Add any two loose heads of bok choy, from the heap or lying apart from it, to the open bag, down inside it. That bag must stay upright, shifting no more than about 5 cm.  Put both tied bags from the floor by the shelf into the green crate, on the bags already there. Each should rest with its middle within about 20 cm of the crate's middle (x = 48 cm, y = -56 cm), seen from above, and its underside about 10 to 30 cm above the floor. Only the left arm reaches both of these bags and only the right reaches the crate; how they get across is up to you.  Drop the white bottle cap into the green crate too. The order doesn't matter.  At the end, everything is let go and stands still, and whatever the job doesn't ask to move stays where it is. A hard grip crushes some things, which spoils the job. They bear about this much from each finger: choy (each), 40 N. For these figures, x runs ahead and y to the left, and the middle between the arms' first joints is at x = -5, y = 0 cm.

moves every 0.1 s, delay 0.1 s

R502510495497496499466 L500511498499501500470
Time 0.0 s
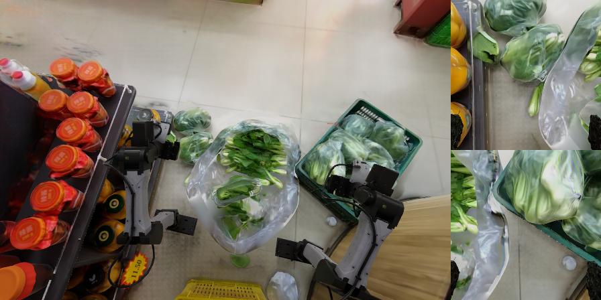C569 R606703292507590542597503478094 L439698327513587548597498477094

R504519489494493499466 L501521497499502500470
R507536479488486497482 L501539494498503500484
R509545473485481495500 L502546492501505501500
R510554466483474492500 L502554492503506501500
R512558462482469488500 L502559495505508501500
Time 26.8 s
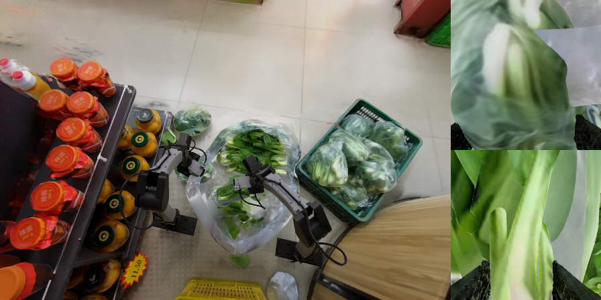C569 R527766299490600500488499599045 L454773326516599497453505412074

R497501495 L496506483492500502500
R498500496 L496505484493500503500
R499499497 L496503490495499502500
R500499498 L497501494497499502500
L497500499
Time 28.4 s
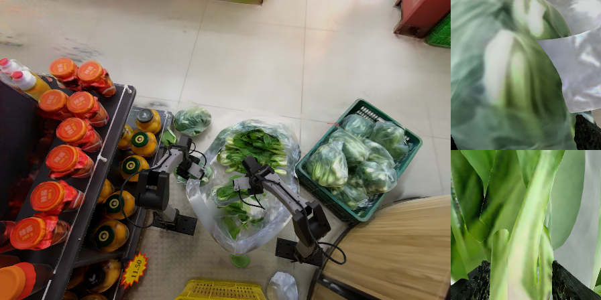C569 R526767298489599498488501599045 L453775321515598489452497412074

R500477501500500500512 L495477504
R499459502501500501507 L495463505
R500447501 L498451509504500499500
R489444503501503504500 L496435511506494496500
R478446505501507506500 L493421509507487494500
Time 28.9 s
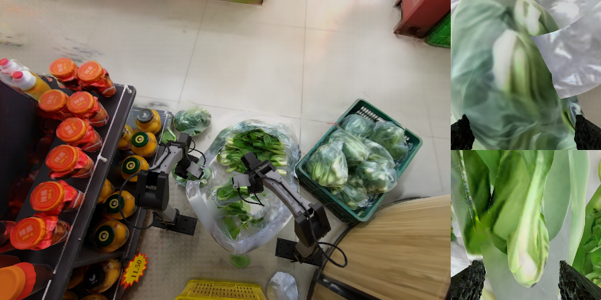C569 R525757299490599497488502599056 L451768319511598482453489413074

R456467508500513511500 L487420505507472490500
R439490510498517515500 L484426500507459486500
R428509513496521517500 L482435493507450483500
R422512521499524520500 L484437495509447481500
R414503531504526524500 L485436499513446481500
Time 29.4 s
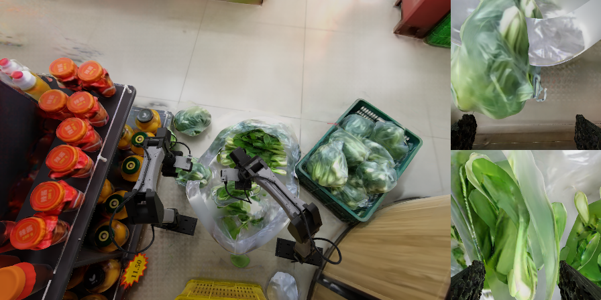C569 R508749301480598497503504600056 L440745315522597487494488401074

R410494537508526527500 L485435503516446482500
R407494540510526528500 L484435504519446483500
R408498540511526527500 L483434505521446485500
R415502538512524525500 L481433506524446487500
R422502539513523523500 L479432507526447490500
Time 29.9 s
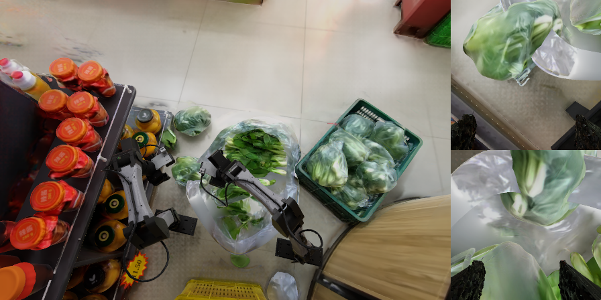C569 R479756308461592508531505595056 L429727307534593514562489422074

R438497539514520520500 L480436508526452493500
R450490539514518518500 L480439509526456496500
R467483535513513515500 L484448511524467498500
R477479531512509512500 L487454513523475500500
R483479526511506510500 L492462516521486502500
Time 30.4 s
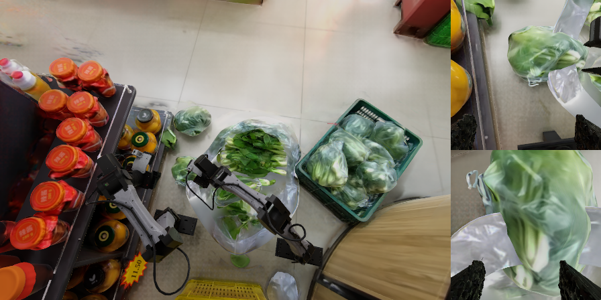C569 R462762313452586519546506589056 L422713302522588542595490470074

R485480523511505509500 L494467518520493504500
R487483522511504508500 L496470519520498506500
R488484521510503507500 L496470519520500507500
R489486518509503507500 L496470518520501508500
R490488514507502506500 L496470518520502508500
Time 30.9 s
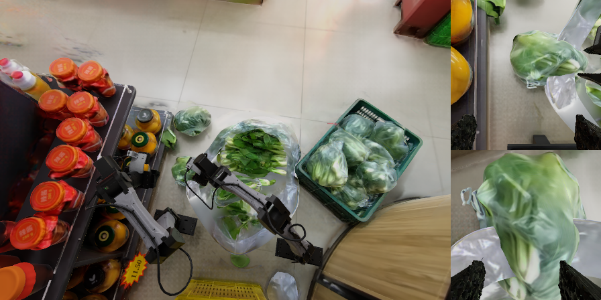C569 R461760316450583525549503587056 L421712302520587545597487481074

R492490511505501505500 L495473518518502508500
R495493507503500503500 L493479518515502507500
R497496504 L491487517511502506500
R498498502 L491492514507501505500
L492495510505501504500
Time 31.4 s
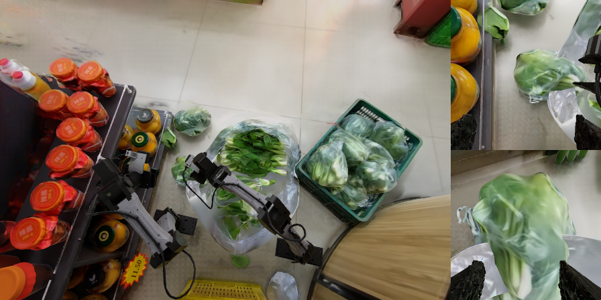C569 R458757319447579530550501587056 L422706304518581556597493479074

L493497507503500504500
L496499504
L497500502
hold
L499502499
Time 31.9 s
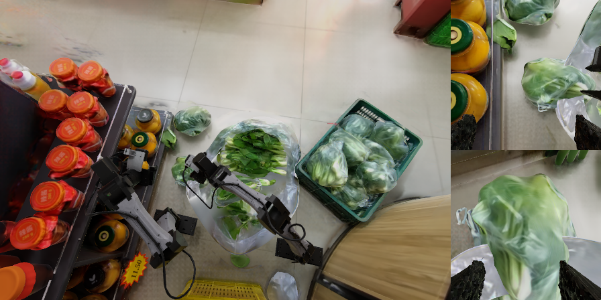C569 R458757319447579530550501587056 L420704307515579560598497478074

L500502498
L499502498
L499502498
L499502498
L500502498
L500502498
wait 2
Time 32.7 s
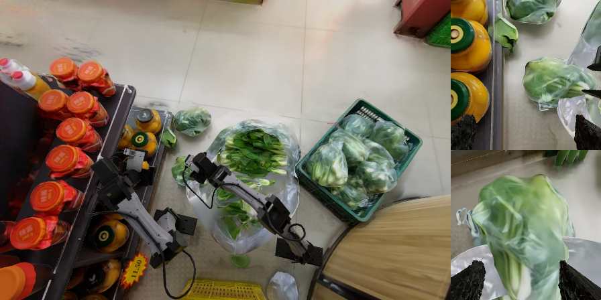C569 R458757319447579530550501587056 L420704306514579559598498479074

hold
R497506508502504503500
R493510516504507506500
R489524518504506506500
R487539517502506505500
R490544512501504502500
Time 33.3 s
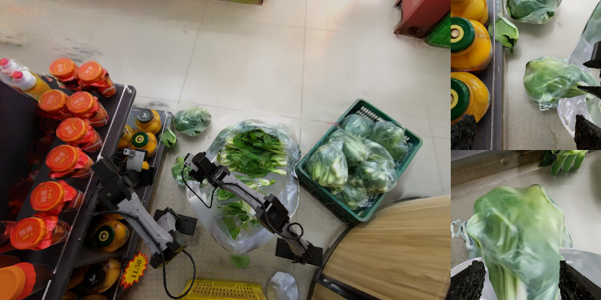C569 R455759322444576533552500586056 L420705306514579559598498479074

R491539510500504502500
R492525509501503503500
R490515510503503504500
R489510510503503505495
R488510511503503504495
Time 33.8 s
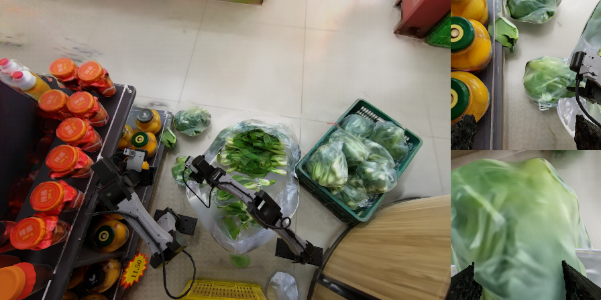C569 R454775324446578533553501585055 L420705306514579559598498479074

R492510509502503503492
R497510506501502502492
R501510503500502500492
R502510501500502500492
R502510500499502499492
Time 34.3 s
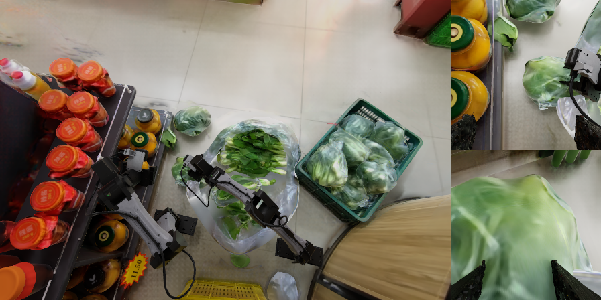C569 R451775326443574535553500585043 L420705306515579559598498479074

R502510501499502499492
R503510501499502499492
R503510500499502499492
R504510499499502498492
R504510498499501498492
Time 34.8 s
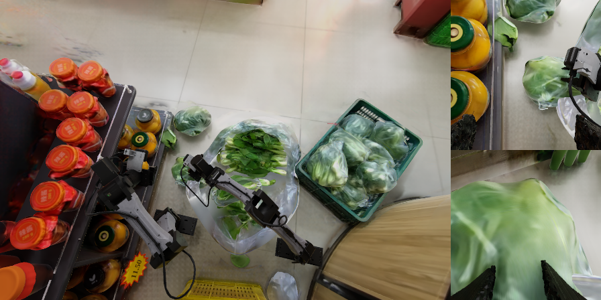C569 R450775327443573536554501584028 L420705306514579559598498479074

R505510498499501498492
R505510498499501498492
R505509498499501498492
R505509498498501497495
R505509498498501497506
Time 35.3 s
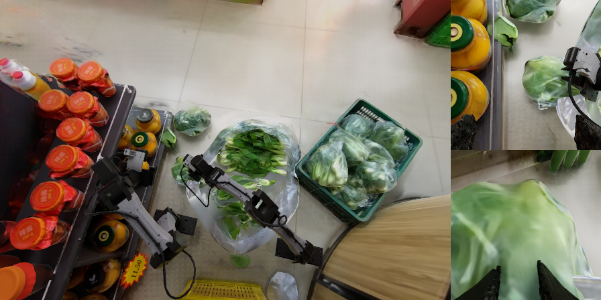C569 R450775327442573537554501584023 L420705306515579559598498479074

R505509497498501497500
R505509497498500497500
R505509497498501497500
R505509497498501497500
R505499497498500497500
R505489498498501497500
R505473498498501497500
R505457497498500497500
R505436499
R503414501501500501500
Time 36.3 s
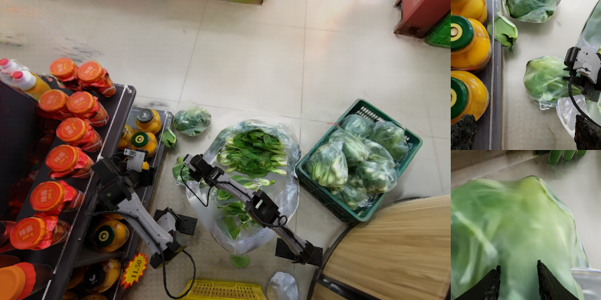C569 R452775326446577535555500583023 L420705306515579559598498479074

R504395508504501506500
R505378518508502512500
R509364532512505517500
R513350542516507522500
R515342547519507525500
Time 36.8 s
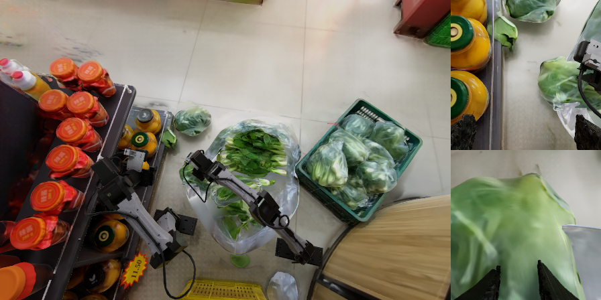C569 R461769326460587528559501581024 L420705306515579559598497479074

R517338546521507526500
R511337536522505526500
R506338530524504525500
R501348525524502524500
R494358517523500523500
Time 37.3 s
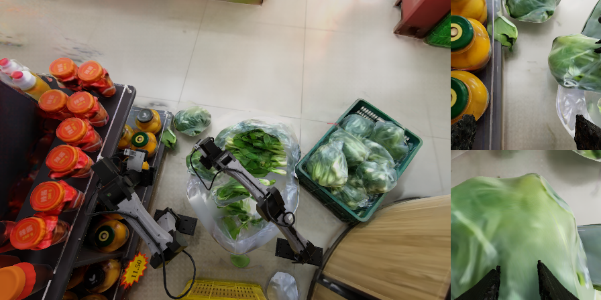C569 R471759338461586534567501574024 L420705306515579559598497479074

R489367509521498523500
R487371507521497523500
R487372507521497523500
R486371508522497523500
R486373508521497523500
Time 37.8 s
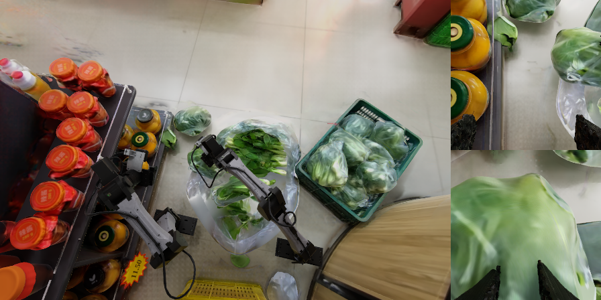C569 R472755339462585536568500573024 L420705306515579559598497479074

R487380507520497522500
R490397505517497519500
R493421502513498515500
R495447502510498511500
R496470503506499507500
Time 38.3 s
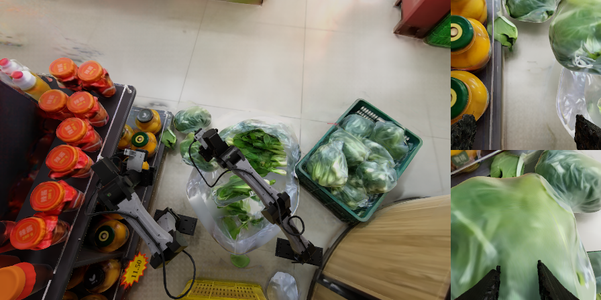C569 R469729341449573546567500574024 L420705306515579559598497479074

R498489503503500503500
R499501503
R500504502
R500504502
R511502504500503499500 L502505510499503500495
R522499506500506499500 L504510520499505501495
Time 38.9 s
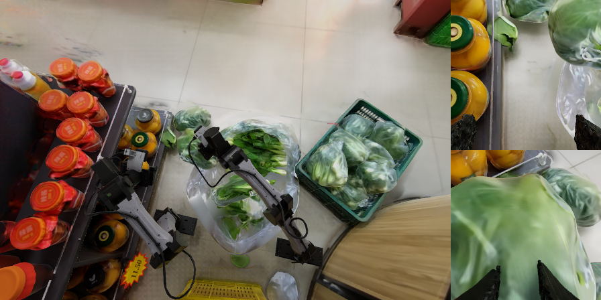C569 R469724341445568548567500575024 L421705306515580559598497479073

R545495511499512498500 L507519538498509503491
R563486514499516498500 L505525553497510505491
R578475519500521499500 L503531567497511508491
R585468523501524500500 L501534576498511509493
R588470523501526500500 L501534580501512511500
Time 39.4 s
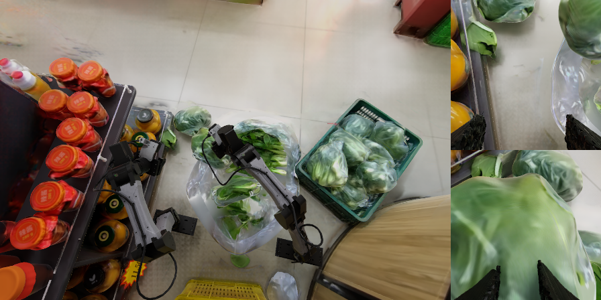C569 R491722345455572552577501564024 L428716322526585547591495459058

R588478520499526499500 L502531581503513512500
R588490514496526497500 L504530583504514512500
R587499509494525496500 L505528585505515512500
R589506503491525496500 L506523588508517513500
R591509498490525496500 L508522587509519513500
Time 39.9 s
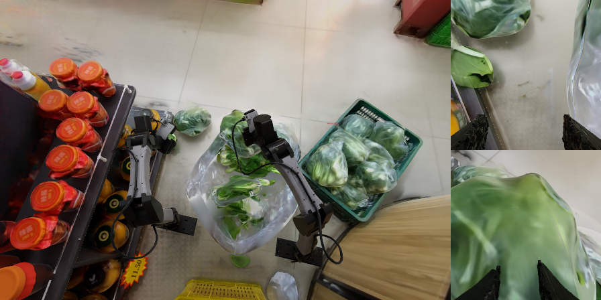C569 R522709353469569566591501542024 L433732347527589536583497445057

R592509494490525496500 L509524586509520513500
R592509491491525496500 L510527584508521513500
R591509487492524497500 L511530582507521513500
R590510485492523497500 L513532581507522513500
R589512483492523498500 L512531572506521512500
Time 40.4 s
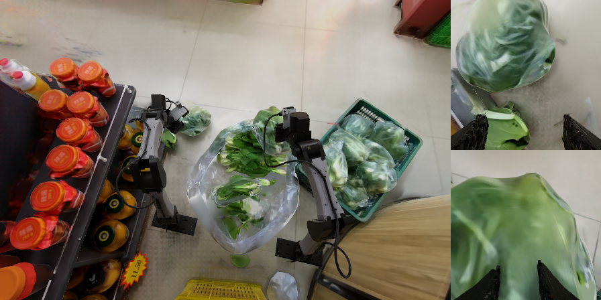C569 R562706354490571570599502512024 L439746381526590534566509425057

R588514482492523498500 L512531562504519511500
R587516482492522498500 L509526544501516510500
R586517482492521499500 L507523531499513508500
R585517482492520499500 L504518513498509507500
R584518482493519499500 L502515502497506505500
